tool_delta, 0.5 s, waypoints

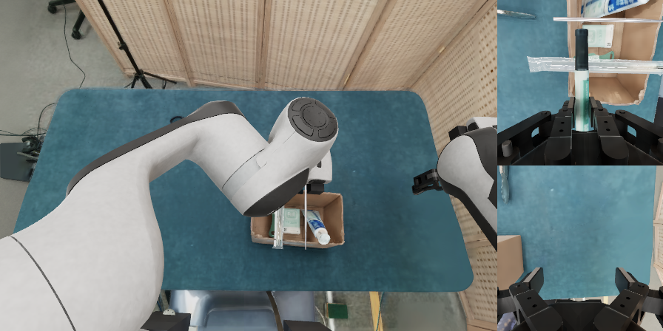R 429 590 174, 0 100 -1, 100 0 -7, 85. L 48 617 192, -11 99 3, -5 2 -100, 16. Camera 852, 0 93 37, 100 0 0

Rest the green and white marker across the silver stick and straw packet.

R500500500500500500499 L563539500496495502485
